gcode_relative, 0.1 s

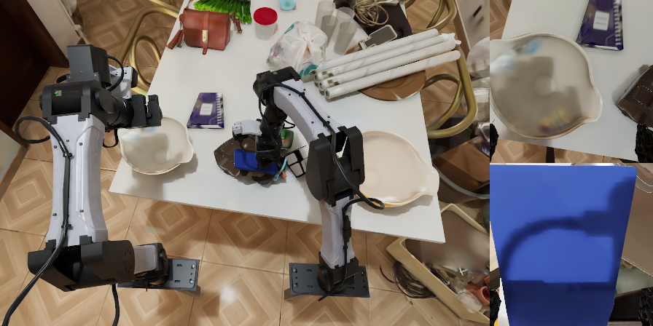R 322 -37 118, -27 18 -95, 96 6 -26, 92. L 314 260 295, 52 -8 -85, 8 -99 14, 94. Camera -91 6 858, 46 0 -89, 4 -100 1

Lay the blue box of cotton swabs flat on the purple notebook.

T1 G91 G1 X-0.3 Y0.5 Z-2.0 A0.0 B0.0 C0.0 S92.4
